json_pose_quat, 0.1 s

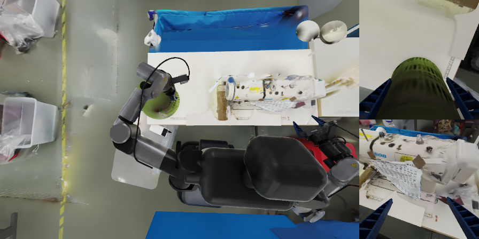R 244 -421 237, 75 29 -59, 37 -93 1, 101. L 381 317 234, 8 -23 -97, -92 -38 1, 101. Camera 156 220 1113, 6 5 -100, 7 -100 -5
{"right": {"position": [0.244, -0.421, 0.237], "rotation": [0.081, -0.876, -0.172, -0.444], "gripper": 0.101}, "left": {"position": [0.381, 0.317, 0.234], "rotation": [0.075, 0.825, -0.551, 0.101], "gripper": 0.101}}

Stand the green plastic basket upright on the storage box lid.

{"left": {"position": [0.389, 0.305, 0.219], "rotation": [0.026, 0.836, -0.547, 0.032]}}
